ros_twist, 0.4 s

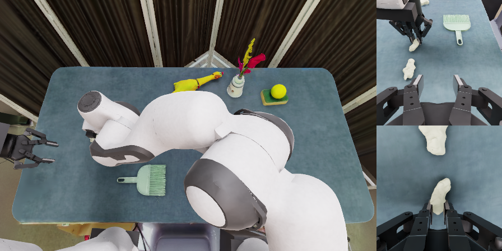R 398 283 22, -1 0 -100, 100 -4 -1, 15. L 298 485 140, 6 -70 -71, -100 -8 0, 46. Camera 154 4 835, 38 2 -93, 7 -100 1

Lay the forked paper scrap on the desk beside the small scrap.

right_twist: {linear: {x: 0.000, y: -0.004, z: 0.062}, angular: {x: 0.00, y: 0.00, z: 0.00}}
right_gripper: {position: 0.041}
left_twist: {linear: {x: 0.000, y: 0.000, z: 0.000}, angular: {x: 0.00, y: 0.00, z: 0.00}}
left_gripper: {position: 0.046}
